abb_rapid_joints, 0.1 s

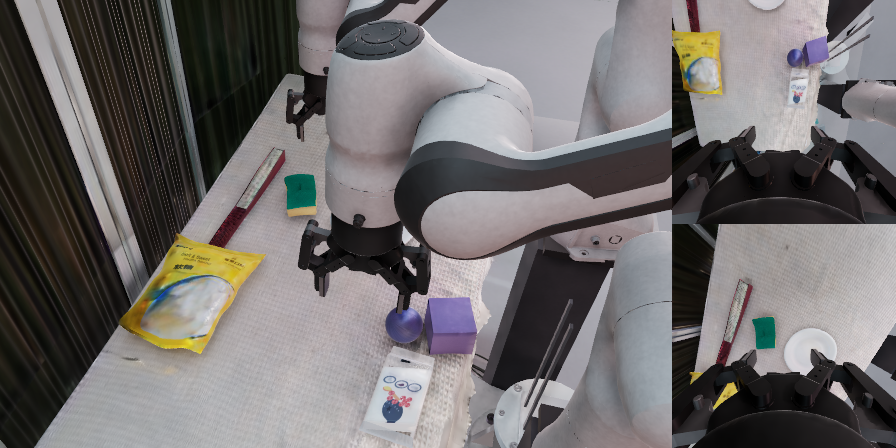R joints 3 2 2 -135 0 138 31, 500 -208 171, -1 0 -100, -95 -32 0, 85. L joints 1 -41 0 -154 1 114 45, 330 256 310, 1 2 -100, -100 1 -1, 85. Camera 247 693 883, 18 -68 -71, -97 -25 0
T_ROB_R: MoveAbsJ [3.4,2.5,1.5,-135.3,-0.1,137.6,31.3], vmax, fine, tool0;
T_ROB_R: g_MoveTo 84.9;
T_ROB_L: MoveAbsJ [0.6,-41.3,-0.2,-154.1,1.1,113.6,45.2], vmax, fine, tool0;
T_ROB_L: g_MoveTo 84.9;

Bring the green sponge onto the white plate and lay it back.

T_ROB_R: MoveAbsJ [3.5,8.9,1.8,-132.0,-0.5,140.7,29.0], vmax, fine, tool0;
